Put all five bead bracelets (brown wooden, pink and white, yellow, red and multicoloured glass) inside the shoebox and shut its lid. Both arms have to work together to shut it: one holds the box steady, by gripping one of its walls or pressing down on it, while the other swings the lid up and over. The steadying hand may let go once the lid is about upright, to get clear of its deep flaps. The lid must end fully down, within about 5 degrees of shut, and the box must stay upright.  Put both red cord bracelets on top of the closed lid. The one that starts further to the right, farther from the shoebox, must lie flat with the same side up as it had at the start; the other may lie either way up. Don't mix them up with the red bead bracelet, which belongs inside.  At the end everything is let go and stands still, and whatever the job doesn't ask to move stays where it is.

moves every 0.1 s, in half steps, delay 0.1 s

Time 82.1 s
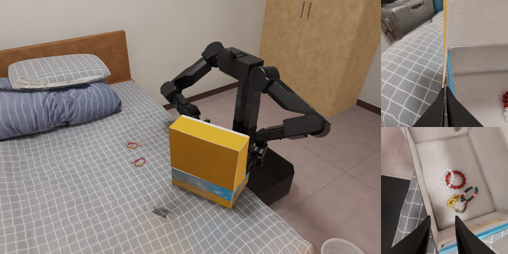C535 R515733550532577445424487437031e464700644 L565741496450537421416503554002e634673505

R515434517455548481492e553596575
R505434511455550481492
R501438513456550482492
R500436507457550481492
R510434500456548480493
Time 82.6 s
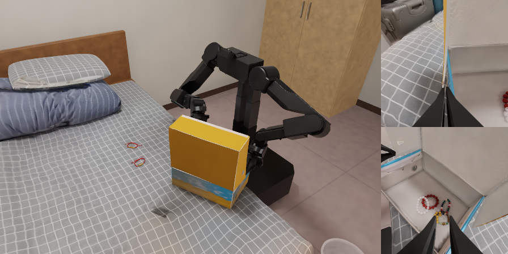C535 R511718550502546411402482489016e477721657 L565741496450537421416503554002e634673505

R511424488455546481495
R505428486459546479495
R500442486470534484495e590544457
R505462486483520489495e564526463
R493488496493512496500
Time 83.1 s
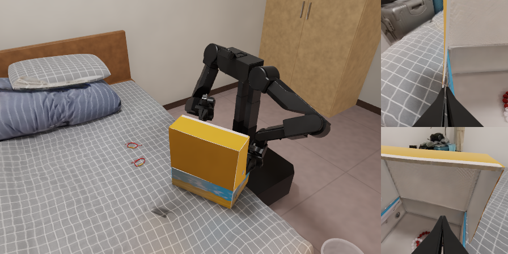C535 R511700546470514406404498530000e498735650 L565741496450537421416503554002e634673505

R496508499
R496518502
R496518502504502498506
R496518502
R496518502
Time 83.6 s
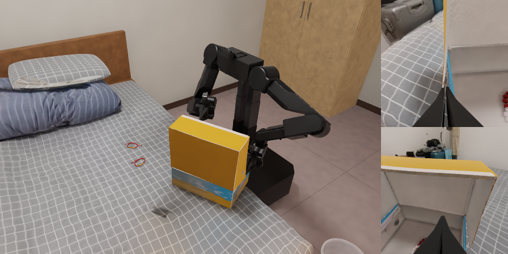C535 R511698546468512406405500532000e500736647 L565741496450537421416503554002e634673505

R498512503
R496506502
R497502501
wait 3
R492496490
R485490480
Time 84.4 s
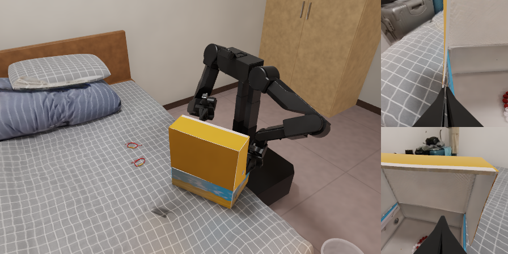C535 R510699546467513406406500533000e501736647 L565741496450537421416503554002e634673505

R474478460
R469462443
R466454436496498502500
R467464439
R474474453
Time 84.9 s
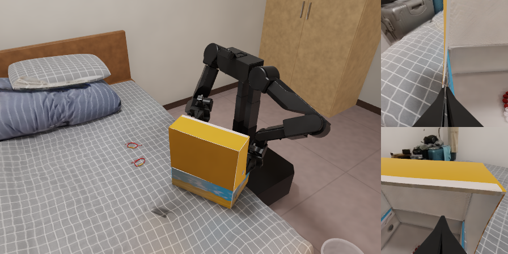C535 R503697536467515407406500533000e497732641 L565741496450537421416503554002e634673505

R485478465e472470466
R497482479e477478477 L500500500500500500538
R503480488 L500500500500500500538
R506488495 L500502500501500498526
R506490495 L500502500501500498507
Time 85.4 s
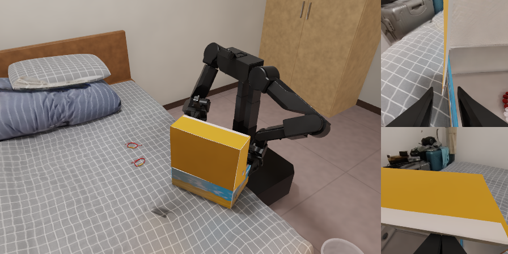C535 R500695532466515407406501534000e494728637 L565741496450537422416503554036e634673505

R506488495
R506490495
R503488495
R502492497 L515498525
R503494499 L531496547
